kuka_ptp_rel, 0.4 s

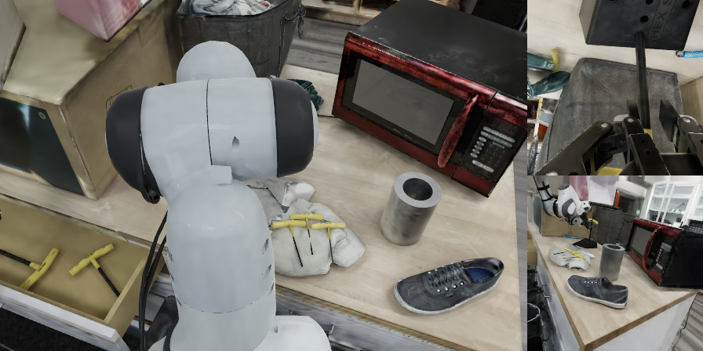R joints 29 13 -7 -137 -7 199 5, 612 274 147, 68 30 -67, -41 91 -1, 27. Camera -151 -93 854, 62 22 -76, 33 -94 -1

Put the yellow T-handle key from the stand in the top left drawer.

PTP_REL {A1 -1.03, A2 -0.20, A3 0.69, A4 -0.06, A5 -1.13, A6 -0.25, A7 0.99}
GRIP(27.5)
